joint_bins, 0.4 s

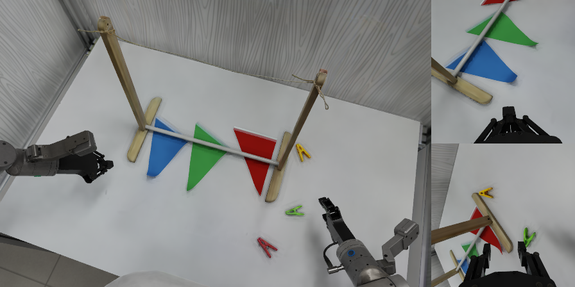R joints -24 -10 10 -127 85 49 -52, 371 -174 126, 66 29 -69, -51 -49 -70, 41. L joints 42 55 -28 -103 -21 12 -59, 315 365 116, 42 -55 -72, -82 -57 -4, 0. Camera 134 23 897, 38 13 -92, 31 -95 0

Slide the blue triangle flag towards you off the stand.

128 128 124 128 164 99 91 141 104 143 158 141 127 120 127 0
